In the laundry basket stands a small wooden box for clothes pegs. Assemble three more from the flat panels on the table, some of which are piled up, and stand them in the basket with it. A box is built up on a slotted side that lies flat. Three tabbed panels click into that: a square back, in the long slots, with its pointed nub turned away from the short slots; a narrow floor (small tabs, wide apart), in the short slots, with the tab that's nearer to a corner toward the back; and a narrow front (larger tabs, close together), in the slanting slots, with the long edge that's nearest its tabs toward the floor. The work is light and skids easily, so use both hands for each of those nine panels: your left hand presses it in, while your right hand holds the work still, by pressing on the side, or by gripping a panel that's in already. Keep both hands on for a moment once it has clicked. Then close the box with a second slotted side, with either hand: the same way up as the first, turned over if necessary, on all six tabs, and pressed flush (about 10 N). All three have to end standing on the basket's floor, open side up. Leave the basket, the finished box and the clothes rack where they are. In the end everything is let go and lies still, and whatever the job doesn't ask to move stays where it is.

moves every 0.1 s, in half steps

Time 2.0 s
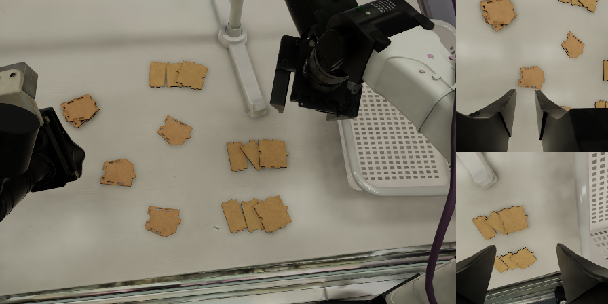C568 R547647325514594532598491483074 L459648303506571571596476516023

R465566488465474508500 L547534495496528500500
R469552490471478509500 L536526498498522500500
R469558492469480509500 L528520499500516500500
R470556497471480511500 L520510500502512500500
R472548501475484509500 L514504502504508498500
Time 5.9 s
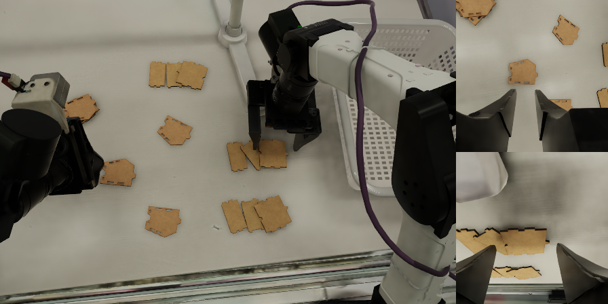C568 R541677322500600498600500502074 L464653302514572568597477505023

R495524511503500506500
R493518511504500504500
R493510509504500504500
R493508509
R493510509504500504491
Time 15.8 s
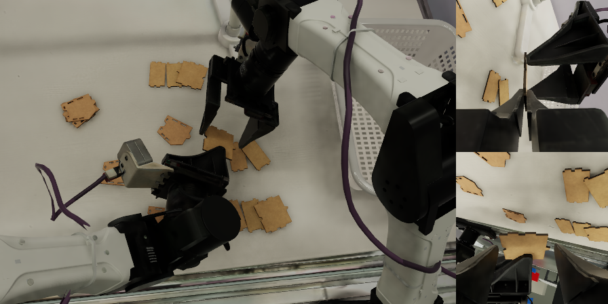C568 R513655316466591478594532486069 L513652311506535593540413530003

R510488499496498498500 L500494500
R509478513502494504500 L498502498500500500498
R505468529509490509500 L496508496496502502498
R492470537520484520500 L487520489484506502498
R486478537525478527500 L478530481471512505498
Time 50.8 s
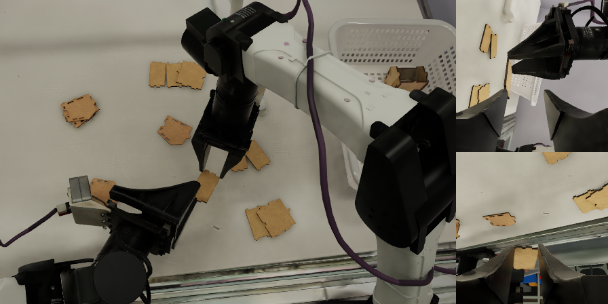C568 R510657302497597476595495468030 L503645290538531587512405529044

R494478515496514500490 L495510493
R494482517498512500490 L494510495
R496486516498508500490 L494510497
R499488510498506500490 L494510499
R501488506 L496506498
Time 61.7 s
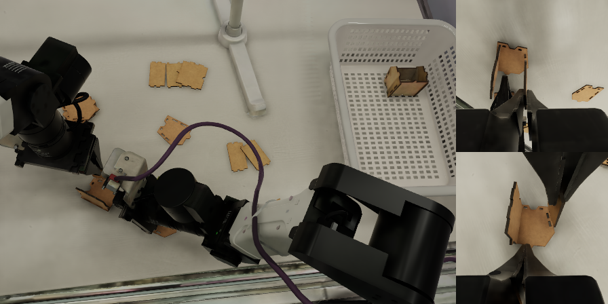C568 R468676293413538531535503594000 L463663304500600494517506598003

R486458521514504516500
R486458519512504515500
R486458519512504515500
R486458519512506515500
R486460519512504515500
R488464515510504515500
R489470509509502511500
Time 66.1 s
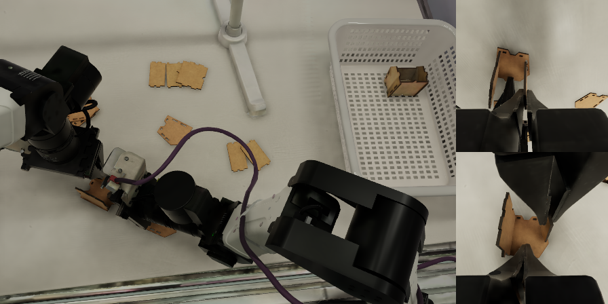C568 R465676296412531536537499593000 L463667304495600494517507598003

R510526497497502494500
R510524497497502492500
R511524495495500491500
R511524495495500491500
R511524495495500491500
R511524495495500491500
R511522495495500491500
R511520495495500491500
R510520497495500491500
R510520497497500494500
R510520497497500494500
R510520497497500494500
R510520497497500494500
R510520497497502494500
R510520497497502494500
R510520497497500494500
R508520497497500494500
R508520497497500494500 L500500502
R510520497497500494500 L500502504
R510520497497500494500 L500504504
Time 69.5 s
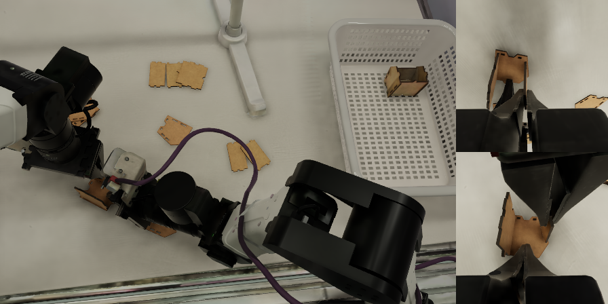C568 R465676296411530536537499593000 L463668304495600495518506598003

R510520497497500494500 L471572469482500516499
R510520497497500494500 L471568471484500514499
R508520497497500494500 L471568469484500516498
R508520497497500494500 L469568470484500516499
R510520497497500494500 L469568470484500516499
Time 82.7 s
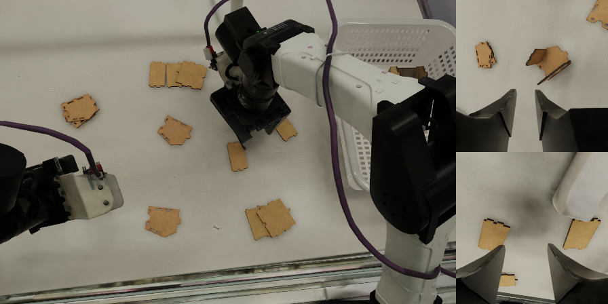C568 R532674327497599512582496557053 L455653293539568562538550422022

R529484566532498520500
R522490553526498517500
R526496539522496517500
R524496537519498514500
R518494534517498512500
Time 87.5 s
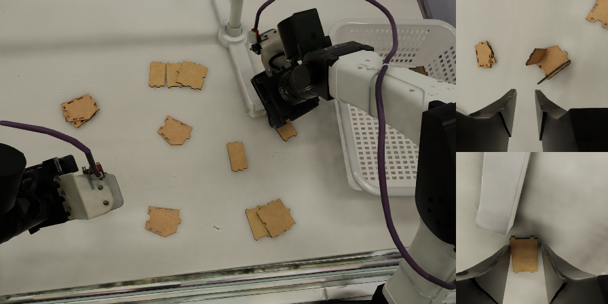C568 R543678339484593533584495553038 L455653293539568562538550422022

R499514494496500500493 L504498502504504500522
R499514494494500499495 L509496507506508501522
R499514492494500499487 L519492510512516503516
R499514492494500499490 L528490515516522504500
R499514490494500499491 L538486518519530506500
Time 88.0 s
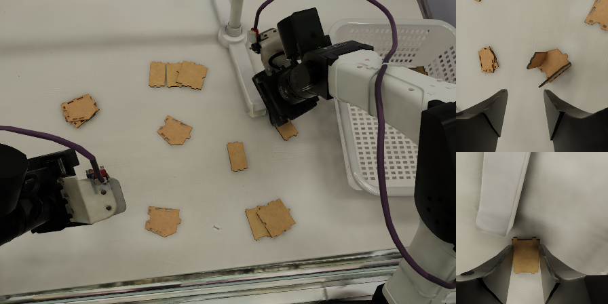C568 R543678340484593533584495553032 L457652294541567562532553422044

R499514490494500499492 L544488521521534506500
R502508484492500497492 L546490521523536509500
R504502480490500497490 L550490522523536507500
R505482476488504497490 L550488522525536507500
R505464474486508498490 L550490520525536507500
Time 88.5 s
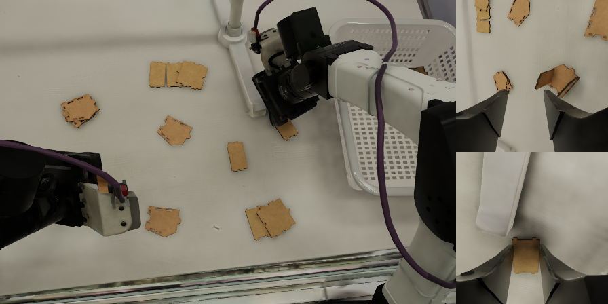C568 R543678339485594531585496553032 L464650297550562560514563423044

R497448473484518502490 L548490519527536507500
R488432479485528506490 L548490519527536507500
R474430485487538511490 L548492518527536507500
R468436482487548513490 L549496516527536507500
R463446474483552512490 L549496516527536507500
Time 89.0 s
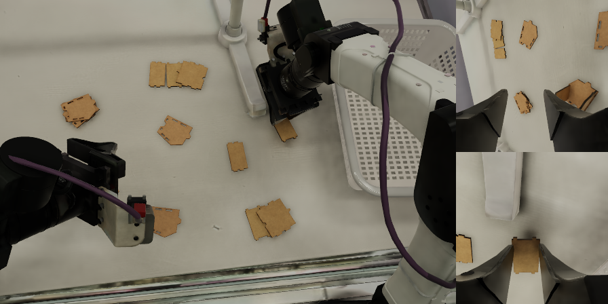C568 R542672336488596524593503537032 L472648301559557557496573431044

R457452469481556512490 L547496513529536507500
R453454469481556512490 L547498513530534505500
R453456469481558510490 L547498511530534505500
R455460469479558510490 L547502511529534507500
R457462467479560508490 L545504509529534507500
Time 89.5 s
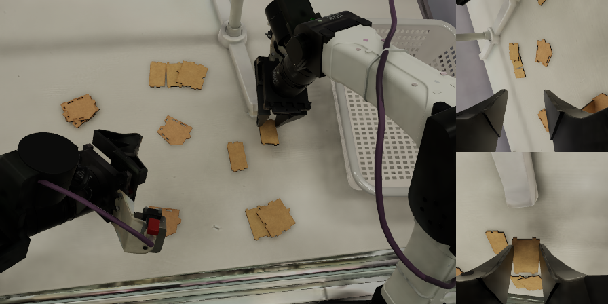C568 R535668331489598516599510504032 L480646304567551554482582446044

R457462469479560508490 L545504509529534507500
R457462469479560506490 L544502507529534507500
R457460469479560506490 L544502507532534506500
R457460469479560506490 L546500505532534506500
R459460467479560504490 L545500507532532506500
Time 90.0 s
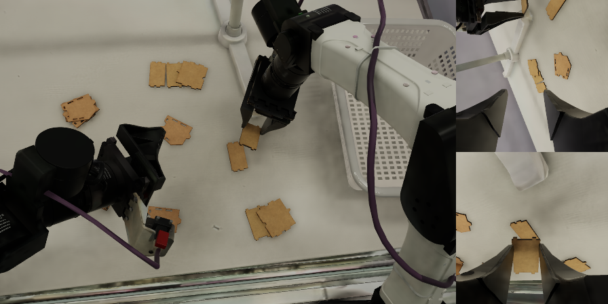C568 R528665326490599508594512469032 L488644308574545549470588464044

R459460467480560502490 L544504505530530505500
R459460467480560502490 L538506504526526505500
R459462467480560500490 L532506504522522504500
R461462467480560500490 L522506500516518502500
R463462468480560498490 L514506498512512501500
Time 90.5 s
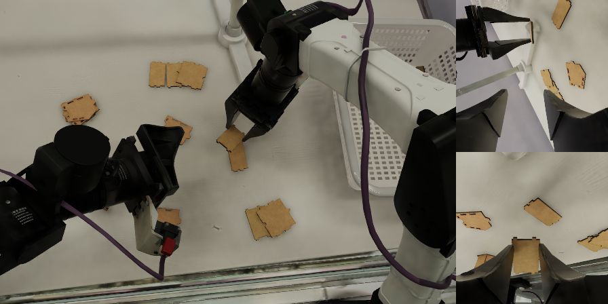C568 R520662322491600500578507438032 L493645309579543545463590478044

R463462468480560498490 L508504497508508499500
R467462468480556496490 L504506496504506500500
R475466473484546496490 L503510494
R479468475486538496490 L503512494
R482470478490530497490 L503512494
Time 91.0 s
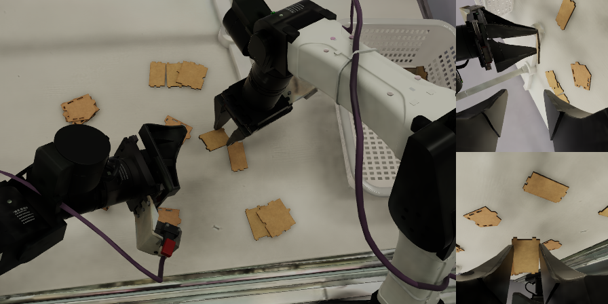C568 R515660319491599493558500418032 L494644310580542544463591481044

R482470478492526497490 L501512494
R484470480492522497490 L500510496
R484470480494518497490 L498508496
R484468482494516497490 L498508496
R488472483496510498490 L498506498
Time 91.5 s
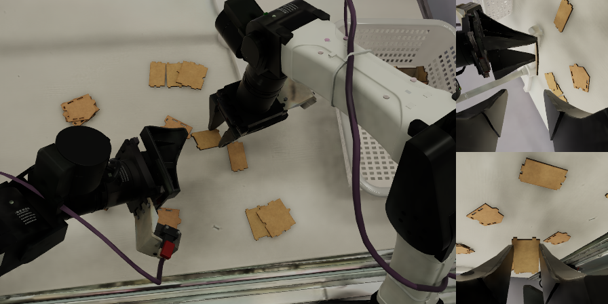C568 R512659318491599491548496412032 L495645309580542543463591481044

R492474485498506498490
R498476486
R499478488
R500478486
R500476486
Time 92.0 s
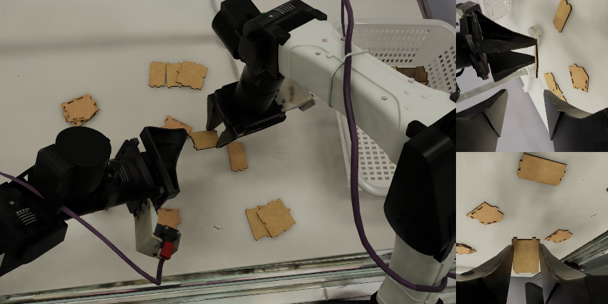C568 R511658317491599490546495411032 L494646309580542543462591481044

R499478488
R501478494
R502482498
R502484500
R500486502
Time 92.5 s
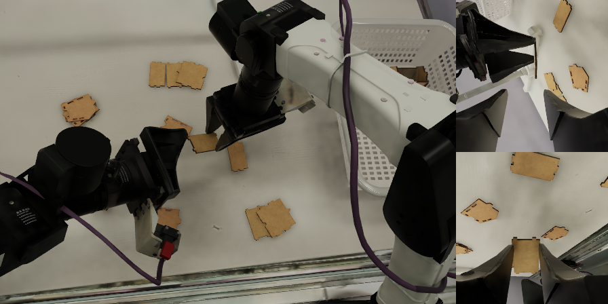C568 R511657315492599488546493411032 L495646309580542543462591481044

R500488502
R500492504
R500496502
hold
R500504502
R500504502
R500504502
R500504502
R500504502
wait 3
L502500502
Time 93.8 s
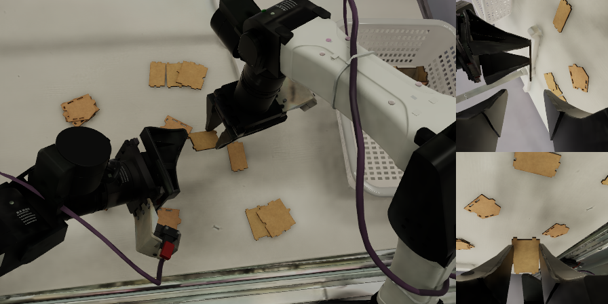C568 R511655315491599490546495411032 L495646309580542543462591481044

L504500502502500498500
L509502505
L515500508502502496500
L523504513
L526504517
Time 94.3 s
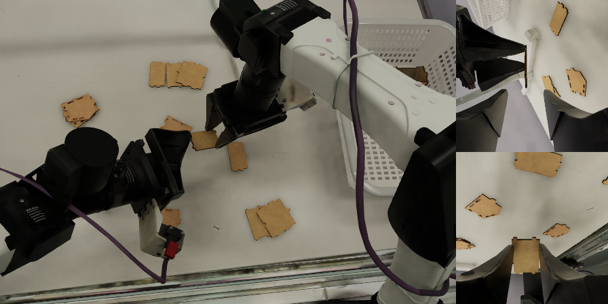C568 R510655316491599490546496411032 L496649310580543542461590481044

L530502517
L532494520503500494500
L530484523505498492500
L527478525505498492500
L525474525505498492500
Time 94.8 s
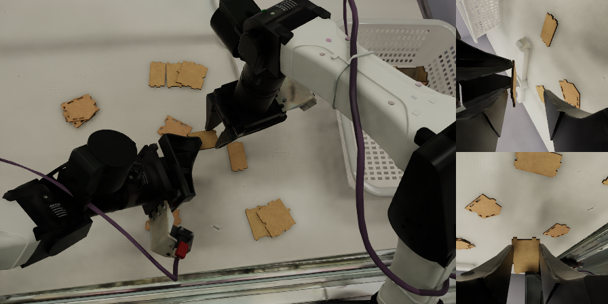C568 R510655316491599490546496411032 L500655310580546539459589480044

L522474523505496492500
L518474520505496492500
L516472518505496492500
L512470517505496492474
L510470519505496492474
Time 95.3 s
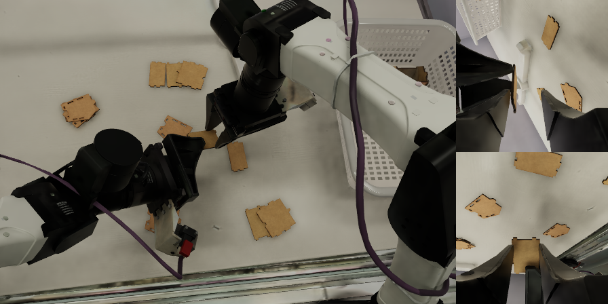C568 R510655316491599490546496411032 L502655311581545539459589481029

L510470517505496492477
L506482515503496494495
L506486515502496496492
L505492511500496496494
L503494508500496498494
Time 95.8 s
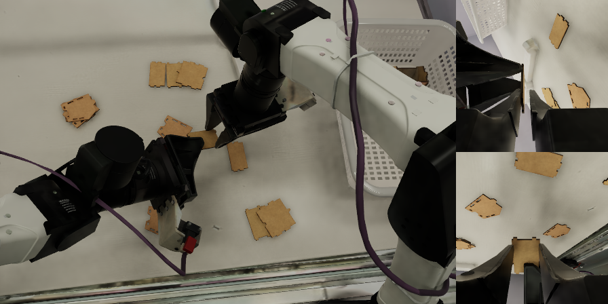C568 R510655316491599491546496411032 L503653312581543540461590482008

L501496506
L501498506
L499500506
L499500506500498500495
L499500506500498500495
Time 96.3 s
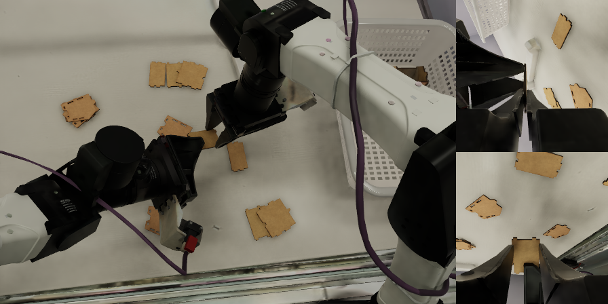C568 R511655316491599491546496411032 L503653312581542540462591482003

L498502504
L498500504
L498500504
L498500504
L498500504
L498500504
hold
R500500498498500500518
R500500498498500500518
R500500498498500500516
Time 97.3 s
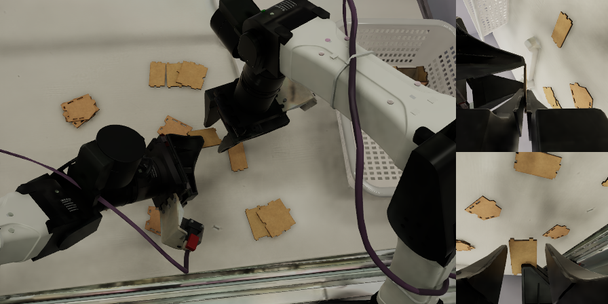C568 R511656316492599490546495411048 L503653313581542541462591482002

hold
L502502496
L502500496
hold
R502496500
R504492500500498500500
R510486501 L498506496494500499499
R514478500 L495510493490498501499
R515468506 L485516490479492504499
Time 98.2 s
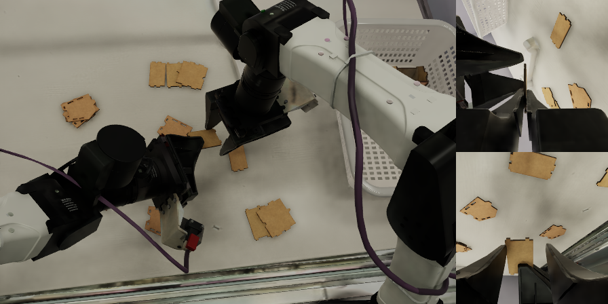C568 R511656315493599489546493412049 L503653313581543541462590481002

R519458510 L476522485469486505499
R518450516504496504500 L463516486459478505499
R514448522507494507500 L455502487455472503499
R502454520513486513500 L451486490455466503499
R490460517518478518500 L447484492453464503499
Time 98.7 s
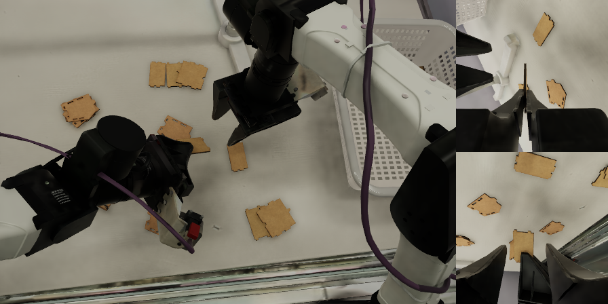C568 R514651317491599489549494413049 L498654310575554539464582456002

R479470508523468525500 L445492488451462505499
R469472505531462530500 L441500487449460506499
R466474496537456532500 L439502485449458506499
R462470496542454535500 L440500483451458507499
R456468497544452535500 L440496483451458507499
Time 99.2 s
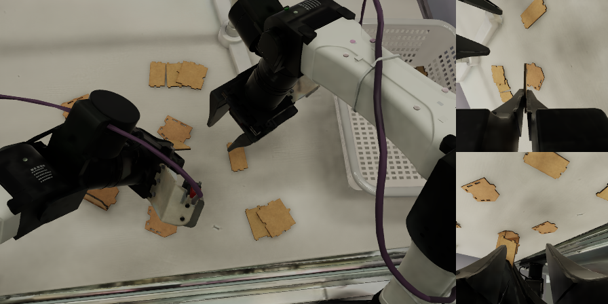C568 R513652315483598494564506423049 L491652309566564538475567430002

R450470496546450535500 L442492481453458507499
R446472496548450536500 L441492483455456507499
R446474496551450534500 L442494481455456509499
R446472496553450534460 L442498479454454511499
R444466500555452534460 L442500479454454511499
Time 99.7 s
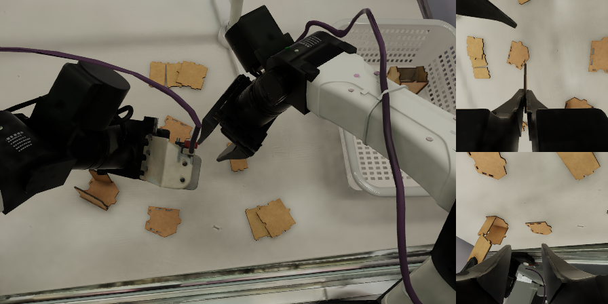C568 R508654310468595505580530448024 L483647307555575536496545411002

R443466502555452534463 L442504479454452513499
R445464502557454533491 L440508479454452513499
R443464502559454533500 L440506479456452513499
R444464500559454533500 L442506479458452513499
R444460500561454533500 L442508479460452516499
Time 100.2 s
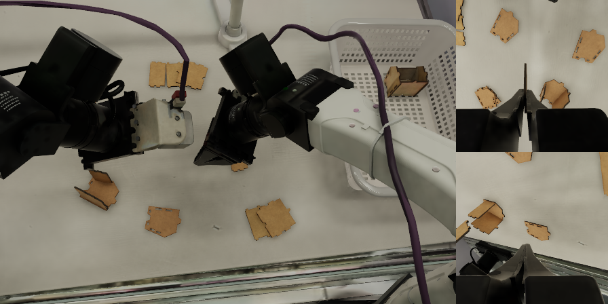C568 R503656306455588515585547478000 L475645306542585531520524405002

R443458502563456531500 L444510480460450516499
R441458501565458531500 L442514479462450518499
R441454501567458532500 L440514479462448518499
R441454503567460532500 L440514477464448518499
R443452506569462532500 L442512477466448518499
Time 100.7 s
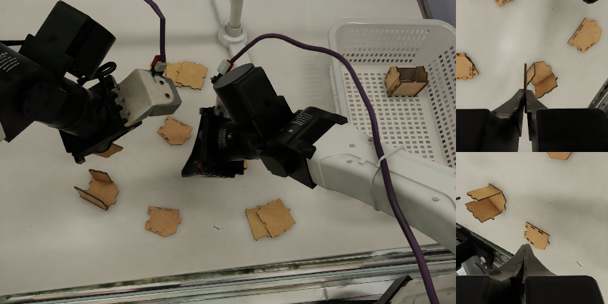C568 R498658302443580522582556509000 L468645305529593524544509411002

R441448505571464530500 L442510477468448521499
R441446505571464530500 L442510477469448521499
R441444505573466530500 L442508479471448523499
R443442508575470531500 L440510477471448523499
R447442508575472531500 L442508479473448525499
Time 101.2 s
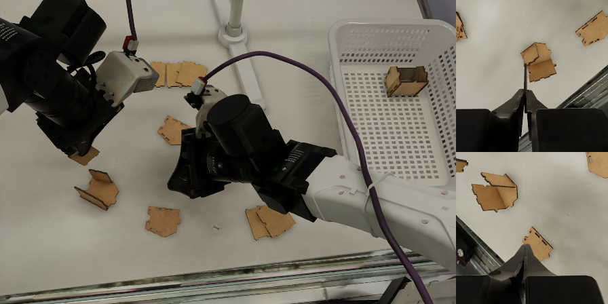C568 R492661297430566528570555546000 L460646303512598514571501430002

R445438508577474531500 L442508479473446525499
R445434510579476531500 L447512484477450524499
R445432510579476531500 L453514489481454522499
R445432508579478531500 L467528492488464519499
R445432508579480531500 L480540496492474513499
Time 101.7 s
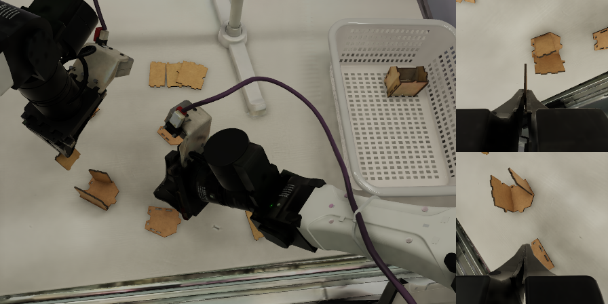C568 R486661294420550533555539573000 L455648304500600507588503452002

R447438506577482531500 L493558489495484511499
R449446502575484529500 L500576482495490508499
R452450501573486528500 L501580474491496509499
R452448499571488528500 L501574474491500507499
R452454501561490527500 L502552480493502507499
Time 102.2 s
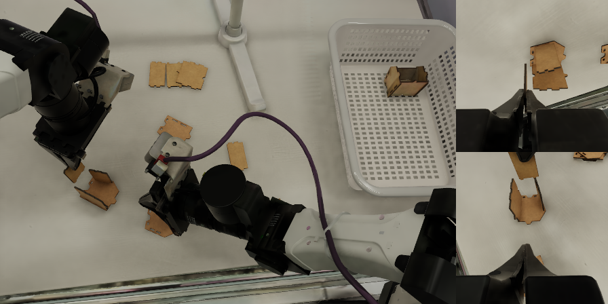C568 R480663291413534535542514590000 L455659302497600503590504457002

R451460505553494526500 L498536480495502506499
R450472515540498525500 L496524483495502506499
R447484520530500521500 L492518481495502506499
R455472521522502523500 L492514481495504508499
R451458525519502524500 L490514479493504507499
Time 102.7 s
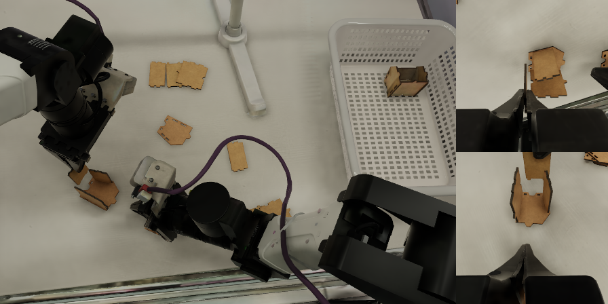C568 R476672291412532535538503593000 L456661302497600504591504458002

R447446524517502526500 L490514479493504507499
R445450526515502526500 L490514481493504507499
R453456521513502524500 L492512483493502505499
R460460518514504522500 L493508487496502504499
R464456518514504522500 L495504491
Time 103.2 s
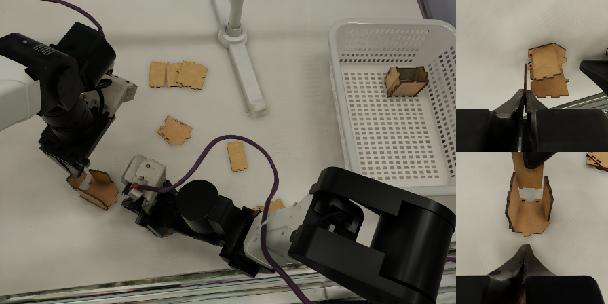C568 R472675293411530535537502593000 L455662300495600502590505457002

R462452518514504522500 L496502496
R460452518514502522500
R462452518512502521500
R464454516512502521500
R466454514512502519500
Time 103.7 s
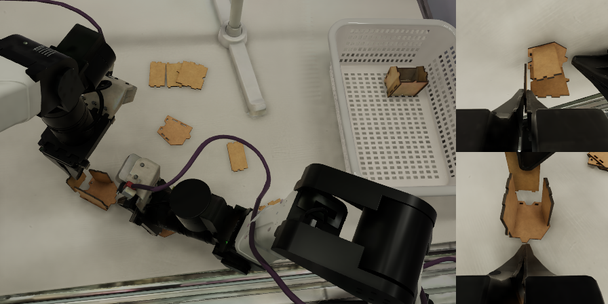C568 R469677294411530536538502593000 L455663299495600501590505457002

R470450513512502521500
R473448511512502519500
R475448511512502519500
R475448511512502519500
R475448511512502519500
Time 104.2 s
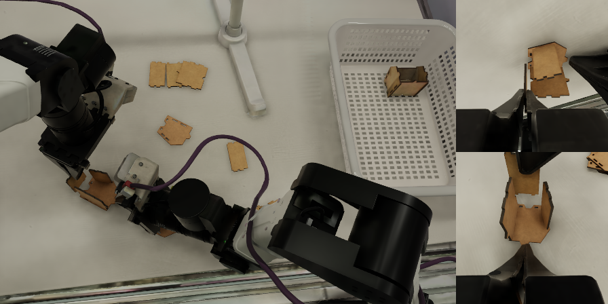C568 R469677294411529536538502593000 L455663299495600501590505457002

R477452509510502517500
R483460506508502515500
R492474503505502511500
R496484504503502506500
R500492502
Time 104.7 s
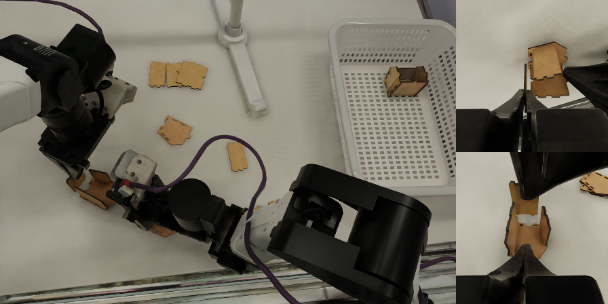C568 R465671296410520538539500592000 L455663299495600501590505457002

hold
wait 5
R500504500 L502502502
R498504500500498500500 L506504505502498500499
R494512503 L509508507504498498499
R491520505 L511512507
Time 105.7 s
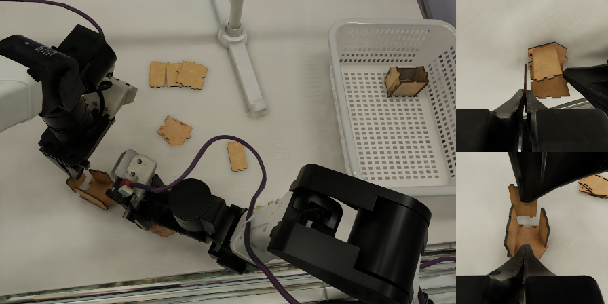C568 R465671296410519538539500592000 L455663299495600501590505457002

R491530507 L515516508504496498499
R491534507 L517522506
R495522506 L514520504
R495512506500498502500 L510516501
R495502506 L508514499
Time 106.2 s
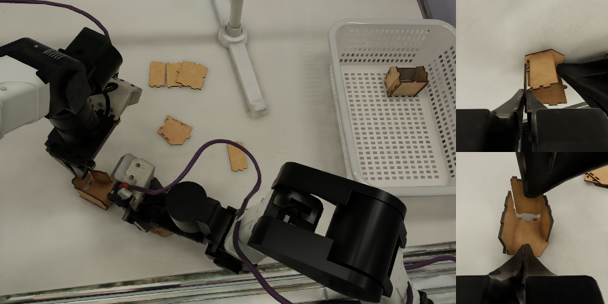C568 R465676296410521538539500592000 L457665300495600501590505456002

R497506506500498500500 L506512499
R499510506 L506510499
R502516504498498496500 L504510498
R504522502497498494500 L504510496
R504522502497500494500 L504508496
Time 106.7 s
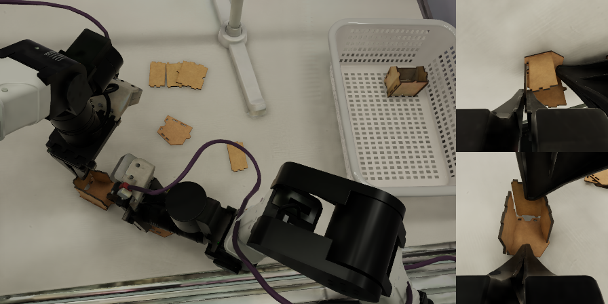C568 R465676296410521538539500592000 L457666300495600502590505457002

R506526503497500494500 L504506498
R506528503497498492500 L504502500
R506528501497498492500
R506528501497498492500
R506528501497498492500
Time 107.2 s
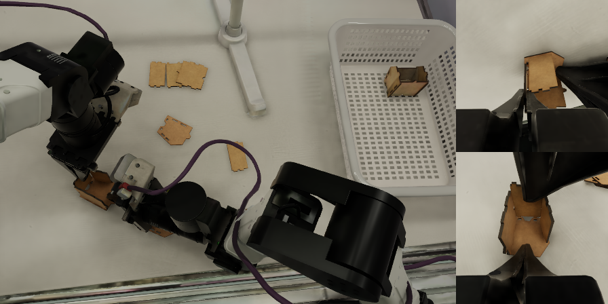C568 R465676296410521538539500592000 L457666300494600502591506458002

R506528501497498492500
R506528501495498491500
R508528501495500491500
R508528499495500491500
R509528495495498491500
R509526495495498491500
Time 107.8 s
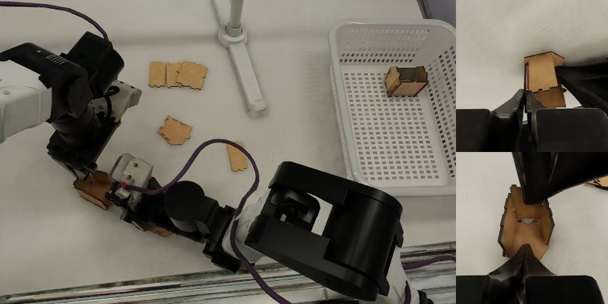C568 R464676296410521538539500592000 L457666300494600502591506458002

R511526495495498491500
R511526495495500491500
R511526495495500491500
R511524495495500491500
R509524495497500494500
R509522495497500494500
R509522495497500494500
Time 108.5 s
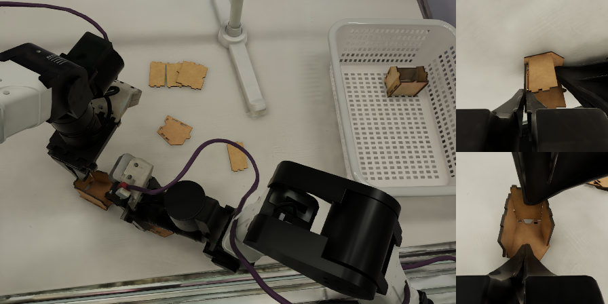C568 R464676296409520537538500592000 L457666300494600502591506458002

R509522495497500494500
R509522495497500492500
R511522495495500491500
R511522495495500491500
R511522495495500491500
R511522495497500492500
R511520495497500492500
R509520495497500492500
R509520495497500494500
R509520495497500494500 L502502502
R509520495497500494500 L502502504
R509520495497500494500 L504502504500502498499
R509520495497500492500 L503502506
R509520495497500492500 L505502507
R509520495497500494500 L505502507
R511520495497500494500 L508502505
R509520495497500494500 L508504505
R509520495497500494500 L508504505
R509520495497500492500 L508504505502504498499
R509520495497500492500 L508506505
R511520495497500494500 L506508505
R509520495497500494500 L506510503
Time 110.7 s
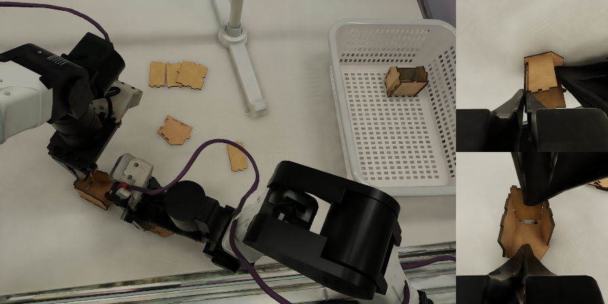C568 R464676296409520537538500592000 L457666300494600502590507458002

R509520495497500494500 L504510502
R509520495497500494500 L504512500
R509520495497500494500 L504512500
R509520495497500492500 L504512500
R509520495497500494500 L504512502
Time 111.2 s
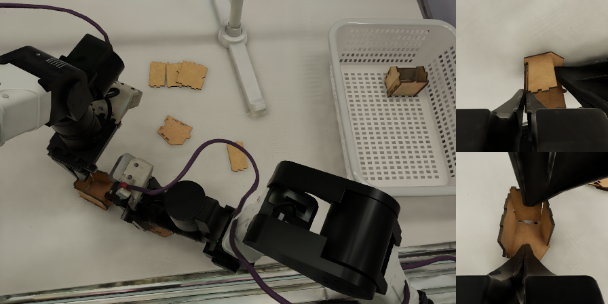C568 R464676296409520537538500592000 L457667299494600503590507457002

R509520495497500494500 L504512502
R509520495497500494500 L504518504
R509520495497500492500 L504524504
R509520495497500492500 L504530504
R509520495497500494500 L504536504
R509520495497500494500 L505546507
R509520495497500494500 L505556509
R509520495497500492500 L504564504496500500499
R509520495497500494500 L504572502494500501499
